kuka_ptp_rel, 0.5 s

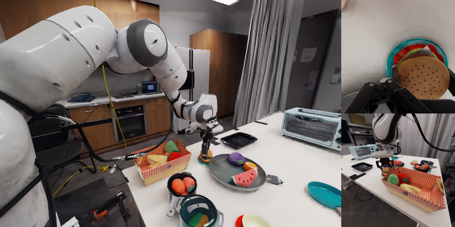R joints 16 52 -9 -88 11 140 64, 691 98 38, 0 0 -100, 89 46 0, 64. Camera 114 -322 486, 60 75 -28, 78 -63 -3

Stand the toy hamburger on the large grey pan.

PTP_REL {A1 2.99, A2 -5.71, A3 -0.89, A4 -2.56, A5 -0.56, A6 -3.29, A7 1.67}
GRIP(23.6)
